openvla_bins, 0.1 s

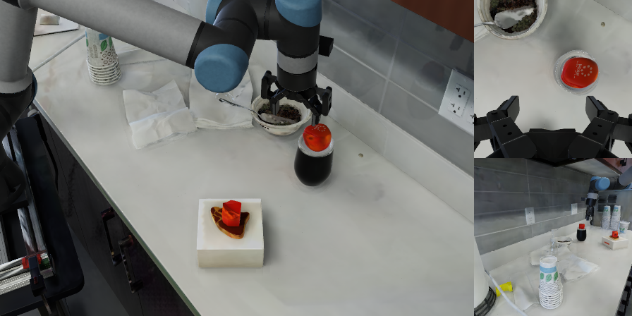R 121 -89 1117, 6 59 80, 91 29 -29, 77. Camera 925, 0 -71 -70

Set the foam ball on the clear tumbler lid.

done
